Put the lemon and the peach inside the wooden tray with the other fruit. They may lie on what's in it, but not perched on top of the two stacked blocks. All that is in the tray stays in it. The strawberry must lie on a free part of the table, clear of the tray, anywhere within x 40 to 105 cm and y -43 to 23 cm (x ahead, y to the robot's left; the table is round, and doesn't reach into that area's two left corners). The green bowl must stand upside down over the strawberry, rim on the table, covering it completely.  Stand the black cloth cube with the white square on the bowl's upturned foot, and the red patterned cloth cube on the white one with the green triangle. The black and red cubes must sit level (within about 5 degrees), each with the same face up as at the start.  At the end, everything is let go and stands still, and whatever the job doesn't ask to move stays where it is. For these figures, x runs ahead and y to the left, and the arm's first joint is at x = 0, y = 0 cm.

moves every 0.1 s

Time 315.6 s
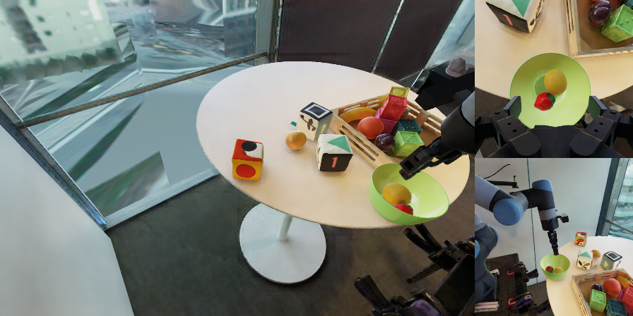C544 R590586331511596525594481529085

R504524497504491495500
R503515496501495497500
R501509496
R501504497
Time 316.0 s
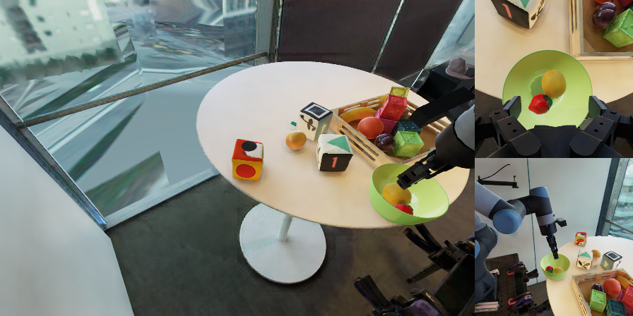C544 R591590330513595528591477534085

R500503497
R501503498
R501503498
R501503498
R500502498
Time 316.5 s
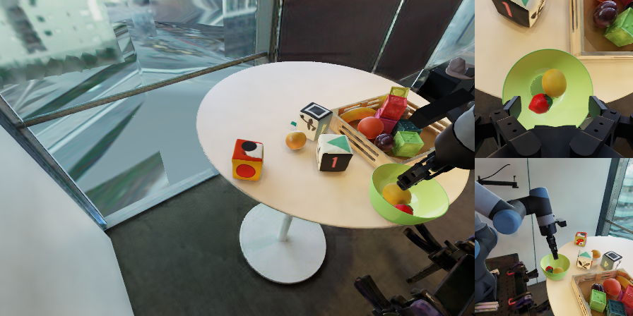C544 R591590330513595528591478534085

hold
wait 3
R501506500500500500478
R501512501500500500478
R501516502500500500479
